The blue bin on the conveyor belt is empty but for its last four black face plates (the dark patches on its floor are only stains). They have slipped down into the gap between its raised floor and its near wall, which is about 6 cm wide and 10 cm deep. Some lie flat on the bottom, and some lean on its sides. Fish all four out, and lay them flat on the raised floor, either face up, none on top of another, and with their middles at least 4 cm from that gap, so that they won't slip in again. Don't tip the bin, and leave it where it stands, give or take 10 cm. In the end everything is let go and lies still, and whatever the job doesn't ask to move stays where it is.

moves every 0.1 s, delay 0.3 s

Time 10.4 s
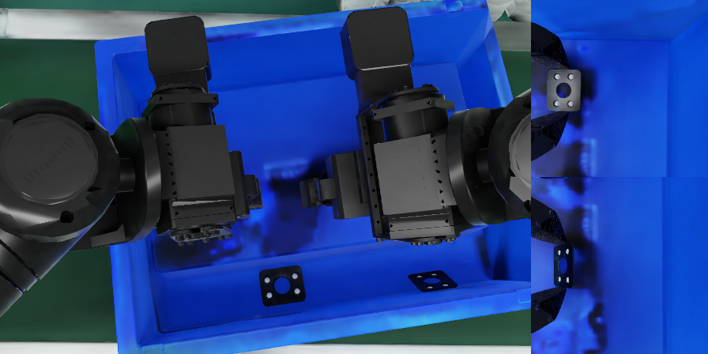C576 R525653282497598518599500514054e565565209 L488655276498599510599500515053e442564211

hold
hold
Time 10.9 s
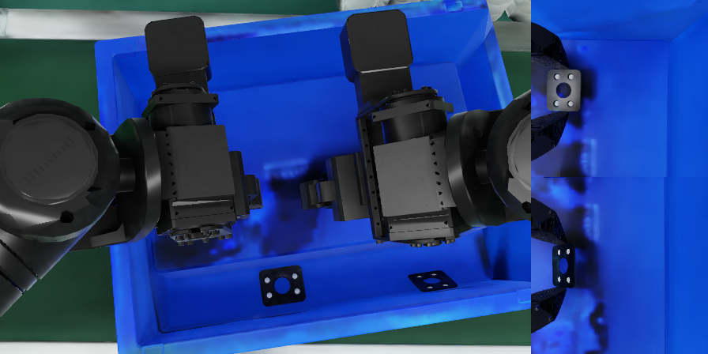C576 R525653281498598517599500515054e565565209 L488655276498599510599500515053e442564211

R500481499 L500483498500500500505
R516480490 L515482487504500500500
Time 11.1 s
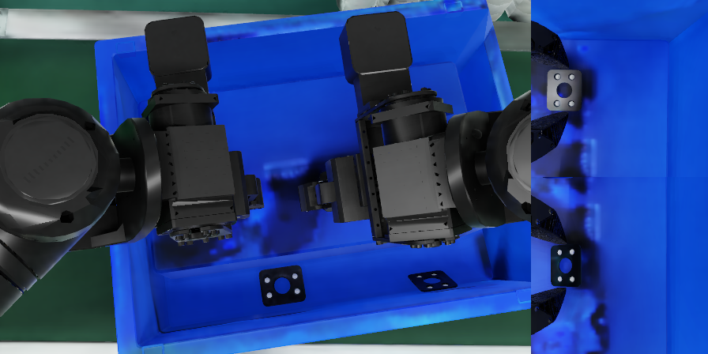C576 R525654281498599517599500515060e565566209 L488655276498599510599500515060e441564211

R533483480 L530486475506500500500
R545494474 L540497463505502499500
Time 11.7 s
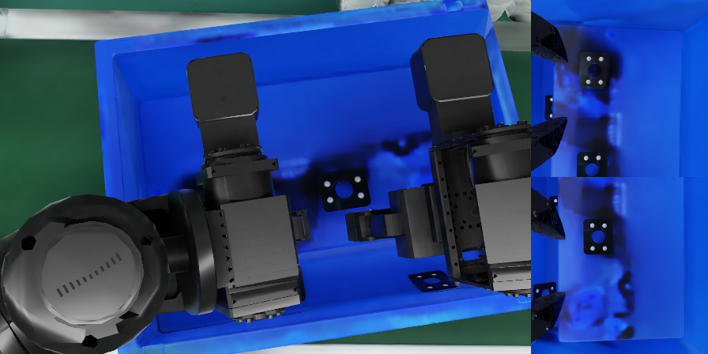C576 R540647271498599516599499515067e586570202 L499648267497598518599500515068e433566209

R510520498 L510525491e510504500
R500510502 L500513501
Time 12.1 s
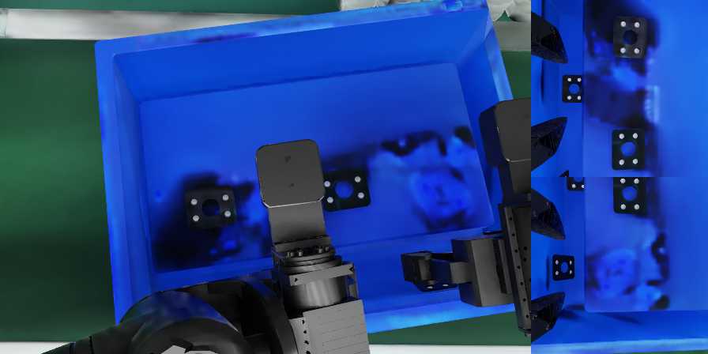C576 R553655263499599516599499515067e597574194 L510657258498598522599499514068e437572208

R499497502
R499497503
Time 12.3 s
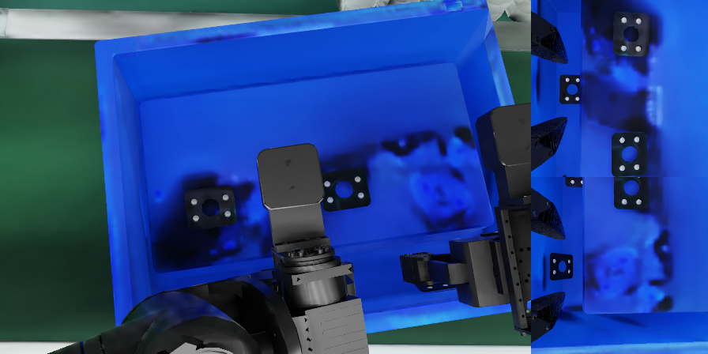C576 R553657263499599516599499515067e597575194 L509659258497598522599500514068e438572208

R498497503
R499498502
R499498502
R500498501
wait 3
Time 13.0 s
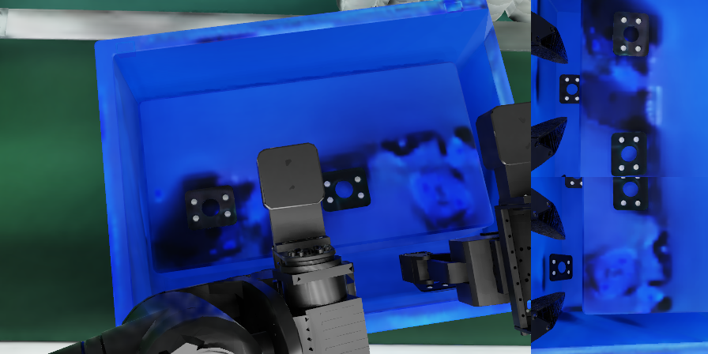C576 R553657264498599516599500515067e597575194 L509659258497598522599500515068e438572208

hold
R501506498495500499491 L500507498495500499500
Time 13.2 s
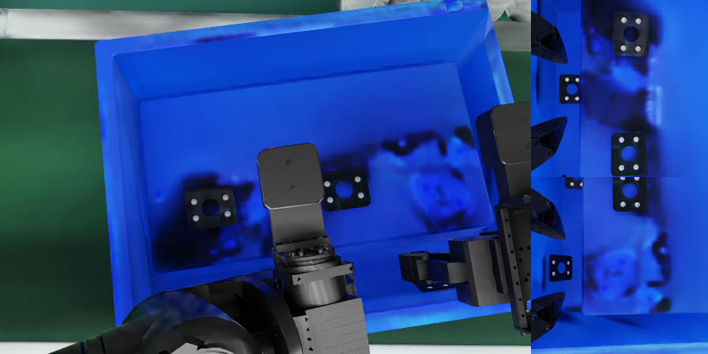C576 R553657264498599516599500515067e596575194 L509659258497598522599500515068e438572208

R502512495490500499491 L500515497490500498500
R502526492488500498493 L499530498488500498500
R504537491487500497500 L499541497488499498500
R503536492491500498500 L498540497492499500500
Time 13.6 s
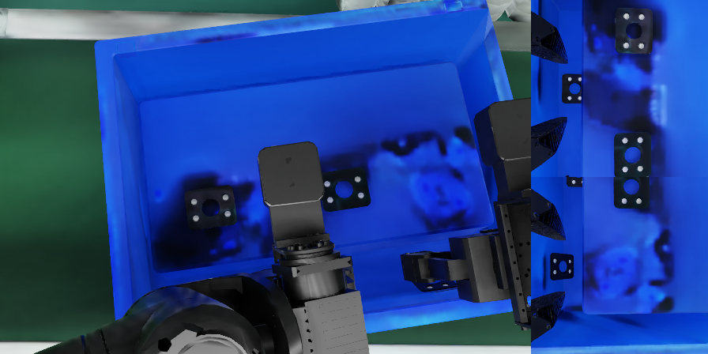C576 R553658263498599511599500515064e594574196 L510661257498599517599500514068e440572208

R503527496496501498500 L497533499496499501500
R504518497 L499521500
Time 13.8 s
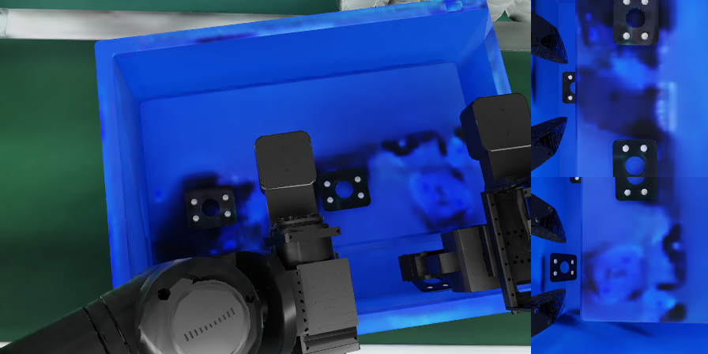C576 R553664261499600503599501515059e587573200 L510668257500600508599499513068e445573207

R501512497 L498513500
R501506499500500500477 L499505500500500500477
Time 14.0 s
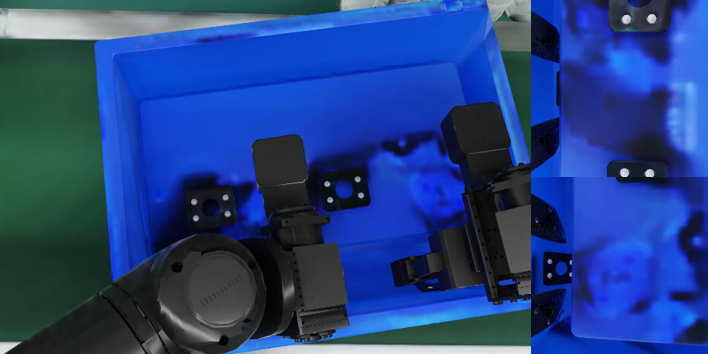C576 R553671260500600497599500515059e580573203 L510676256500600504599499514068e451575206

R501504498500500500477 L499502499500500500477
R501503498500500500482 L499501499500500500483
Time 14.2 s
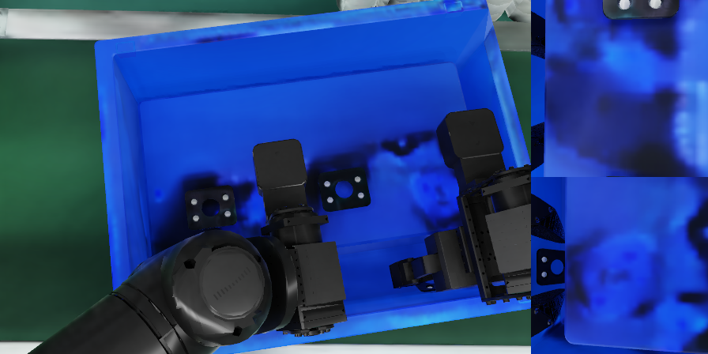C576 R554674260501600497599500515059e578573203 L510679256500600503599500514068e455577205

R501502498500500500493 L498501500500500500493
L498501500499500500493
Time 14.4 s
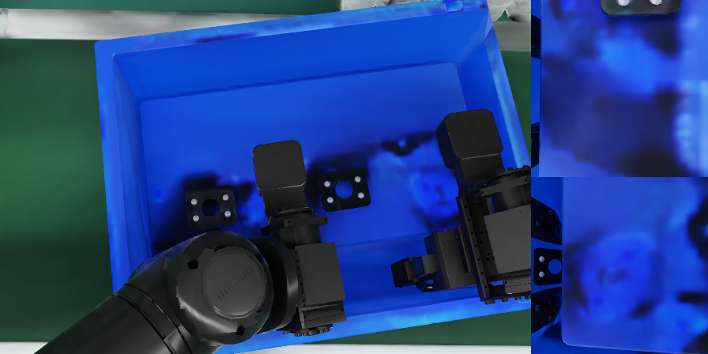C576 R554674260500600497599500515048e578573203 L510680256500600503599500514059e456577205

R500501499 L498501500499500500493
R499501499 L498501500
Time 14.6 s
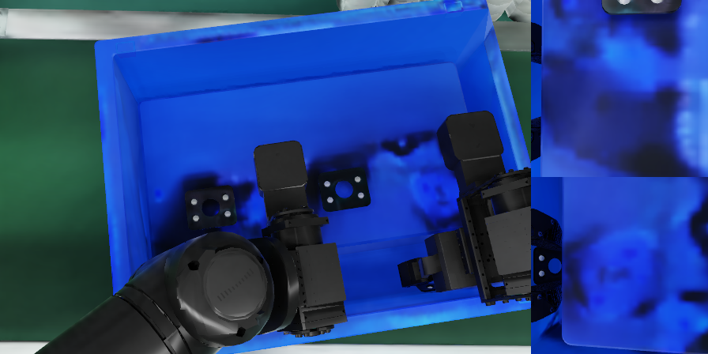C576 R554675260501600497599500515037e579573203 L510680256500600503599500514053e456577205

hold
L499499500
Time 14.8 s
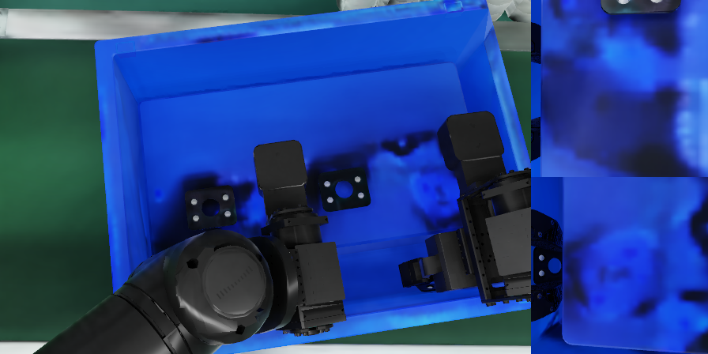C576 R554675260501600497599500515036e579574203 L510680256500600502599500514053e456577205

L499497500
Re500495502 L499497500e494503499
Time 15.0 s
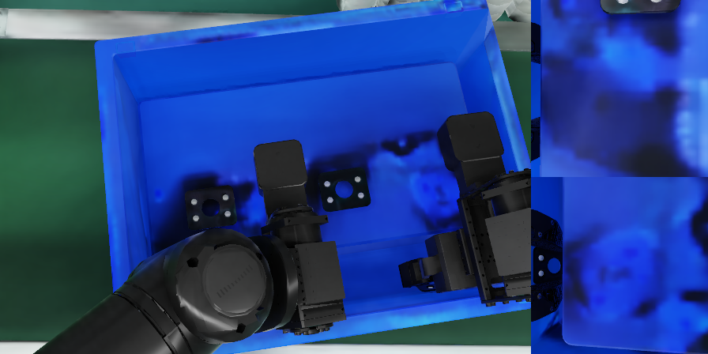C576 R554675260501600497599500515036e579574203 L510680256500600502599500514053e456577205

Re500495502 L501498500e496503499
R504500500 L504498498
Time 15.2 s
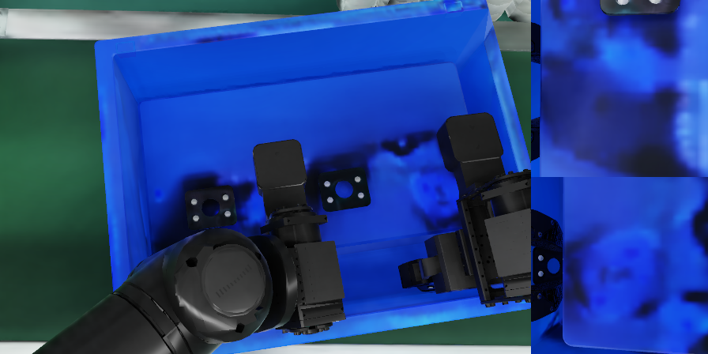C576 R554675260501600497599500515036e579574203 L510680256500600502599500514053e456577205

L503498499
L503498500
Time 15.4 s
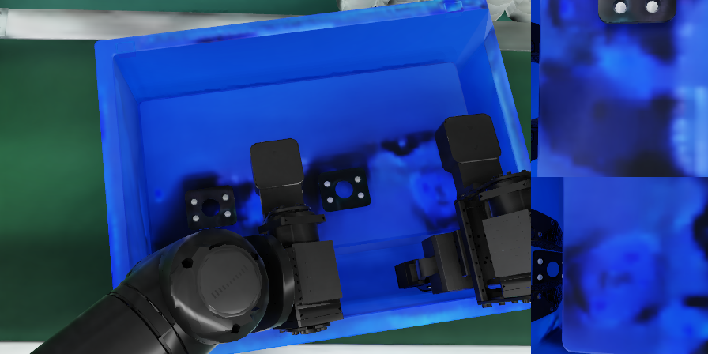C576 R553675259500600497599501515036e579573203 L509680256499600503599501514053e455577205

L503498500
L502499500
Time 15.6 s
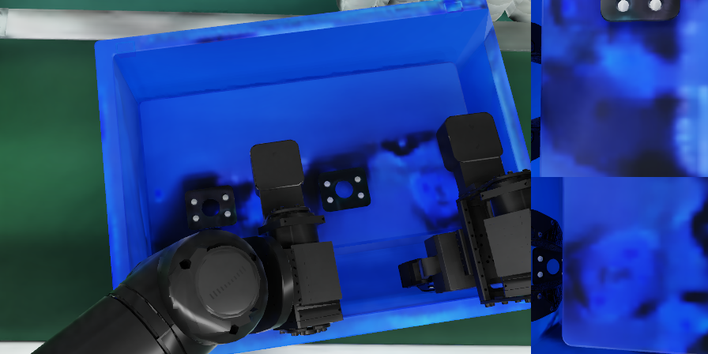C576 R554675260501600497599500515036e579573203 L509680256499600502599500514053e455578205

hold
hold
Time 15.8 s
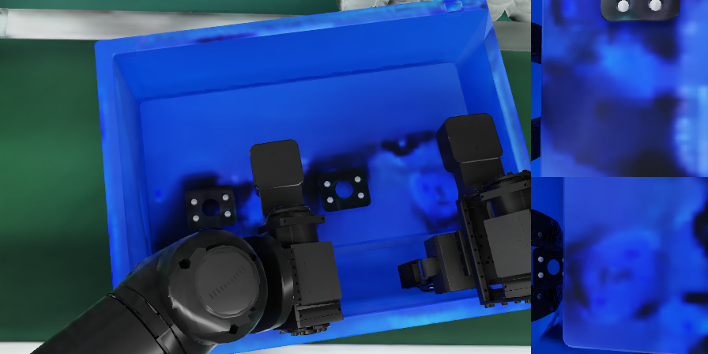C576 R554675259501600497599500515036e579573203 L509680256500600502599500514053e455578205

hold
R500499500500500500524 L501487500500500500486
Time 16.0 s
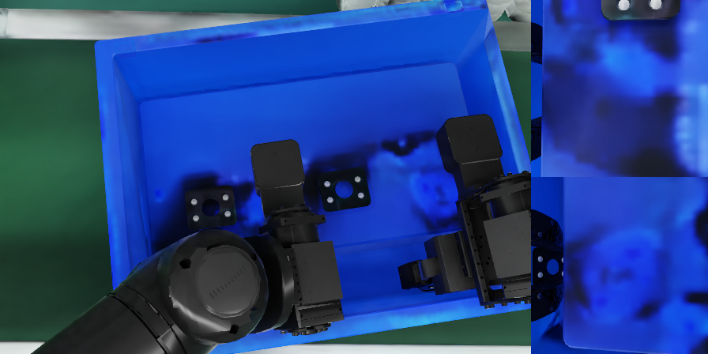C576 R554675259501600497599500515036e579573203 L509680256500600502599500514053e455578205

R500499500500500500524 L500474499
R501502500499500500518 L501457501503500500490
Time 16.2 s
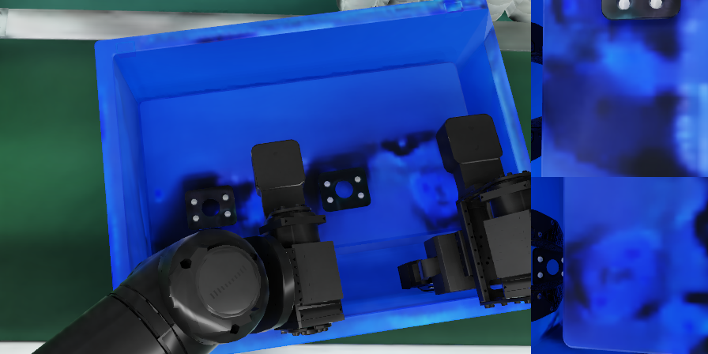C576 R554675259501600497599500515036e579573203 L509680256500600502599500514053e455578205

R501503499499500499507 L501446500505500500490
R502504499498500499500 L503441501509501499490
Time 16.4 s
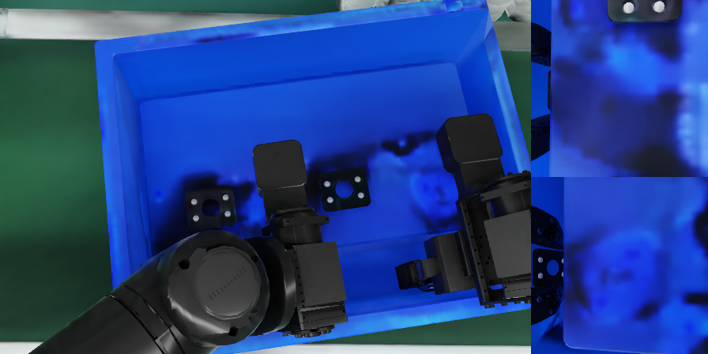C576 R554675259500600497599500515047e579573203 L510677255499600501599501514053e453577205

R501506498 L501442504512501500490
R502504499 L499461519509501501490
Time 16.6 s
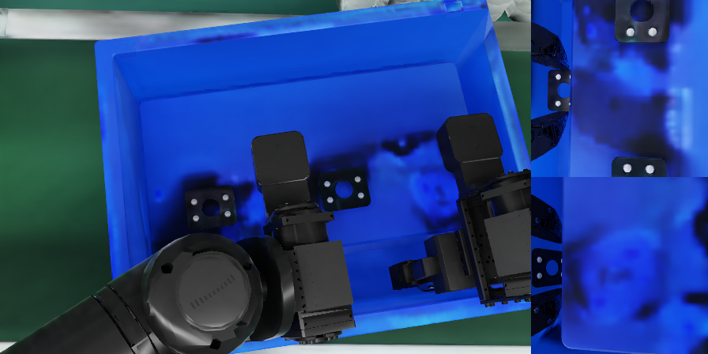C576 R554676259500600496599500515059e578573204 L509667255498600504599501515053e446575207

R502503499499500499500 L498479535505500500490
R501502499e495495503 L494496545504499500490
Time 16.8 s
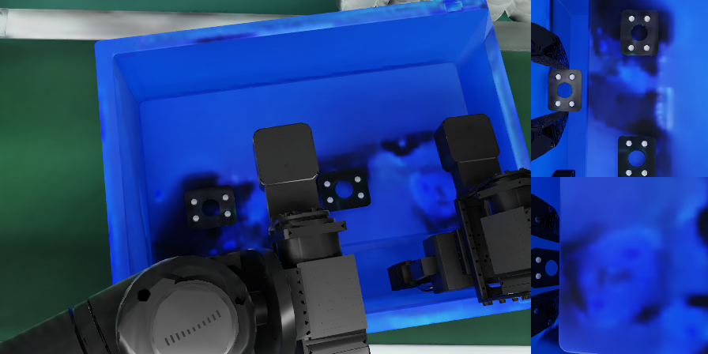C576 R554676259500600495599501515059e577572204 L509656255498599511599500515053e440572208

L494505546504499501490
R504500500500499499476 L493512536502499502505
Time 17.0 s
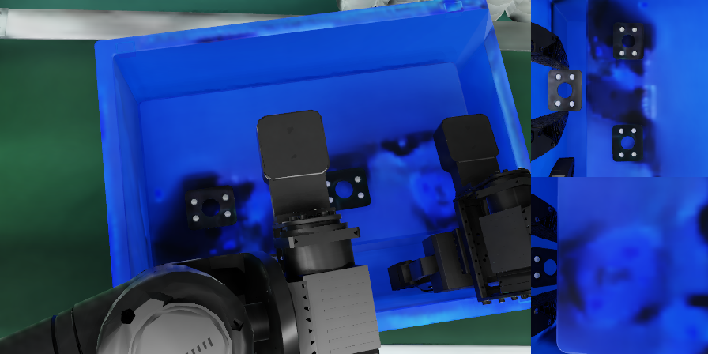C576 R554677259501600495599500515059e576572205 L509649260498599516599500514053e439569209

R502500500500499500476 L494514527
R499500499500500500482 L495511517501499501500
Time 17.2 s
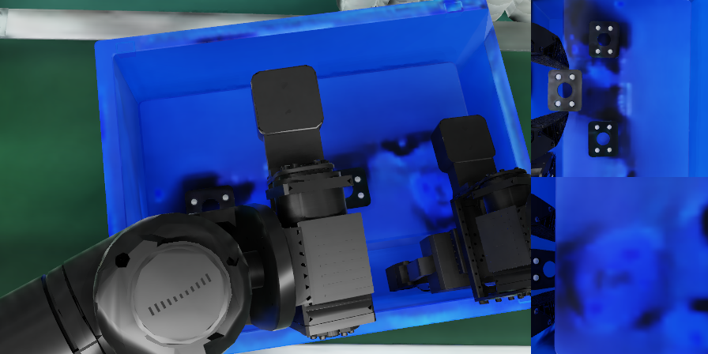C576 R554678259500600494599501515059e575572205 L509648267499598518599499514053e441567210

R499501499500500500492 L496508510
R500501499500500500492 L498504504
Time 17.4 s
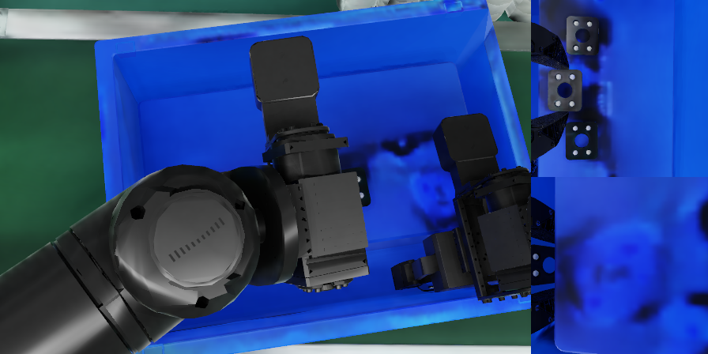C576 R555677259501600494599500515049e575571205 L508651275498598519599499514053e449565210

R501501499500500500492 L498502502
hold
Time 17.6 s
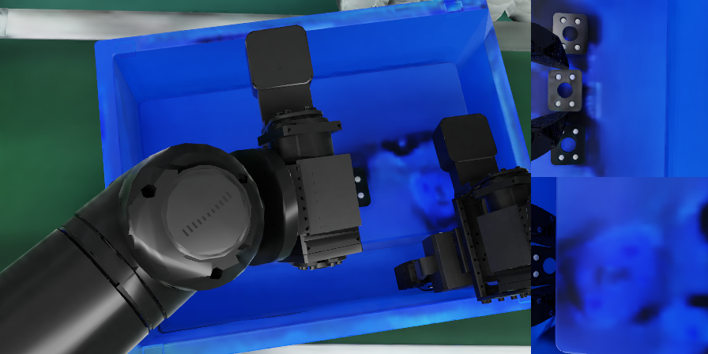C576 R555677259501600494599499515044e575571205 L508653278498598519599499515053e453565210

hold
hold
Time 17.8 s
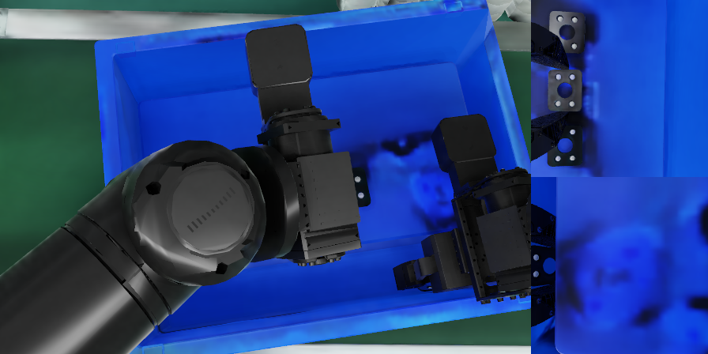C576 R554677259501600494599500515044e575571205 L508654279498598520599499515053e455565210

hold
R500486504 L499500500501501500516
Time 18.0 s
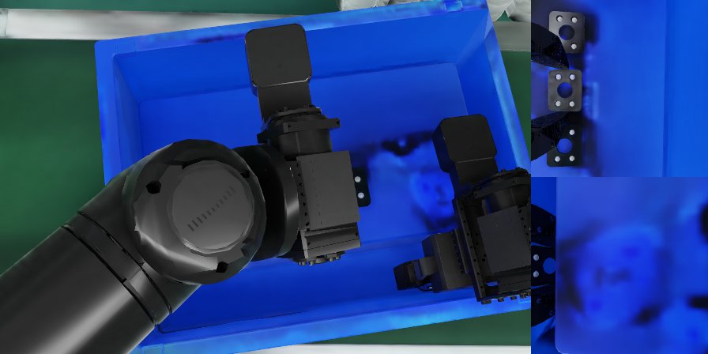C576 R554677259501600495599500515044e575571205 L507654279498598520599499515053e455565210

R498472508 L499499500501500500516
R497454511502500501486 L500491498500500500512
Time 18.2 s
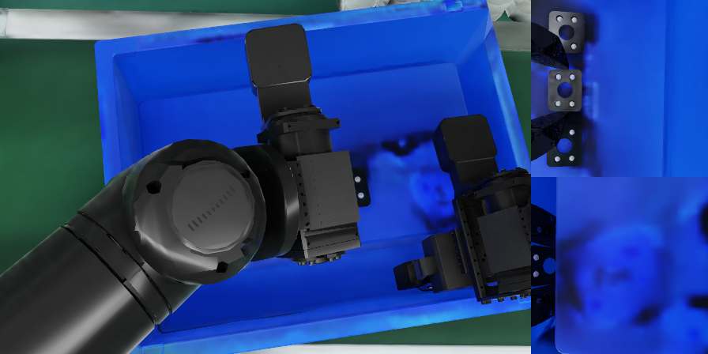C576 R554677259501600495599500515044e575571205 L507654279498598520599499515053e455565210

R497443513505501501490 L501484496500500500505
R497440511511500503490 L504470487504500500500
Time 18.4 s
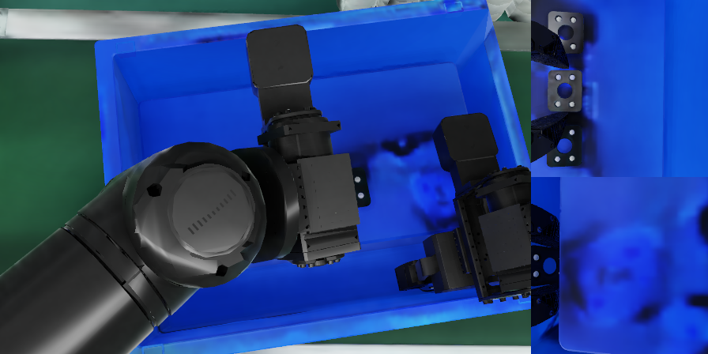C576 R554675259502600494599499516044e576570205 L507654279497598521599500514060e454565210

R495441508516499504490 L505461476508500501500
R495462510516499504490 L510460465510502500500
